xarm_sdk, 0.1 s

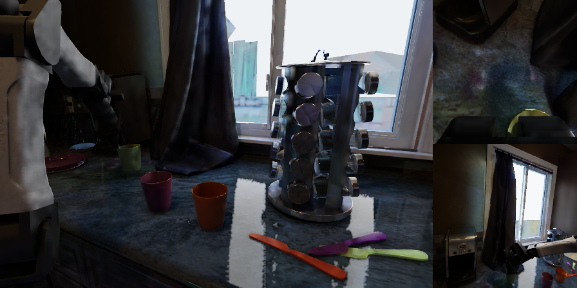R 389 291 105, 58 37 -72, 58 -81 5, 1. Camera -81 -337 297, 85 46 -26, 47 -88 -2
arm.set_servo_cartesian([389.3, 291.3, 105.3, 175.8, -43.6, 38.4])
arm.set_gripper_position(13)

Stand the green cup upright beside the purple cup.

arm.set_servo_cartesian([391.4, 291.2, 126.5, 175.9, -46.7, 38.8])
arm.set_gripper_position(0)
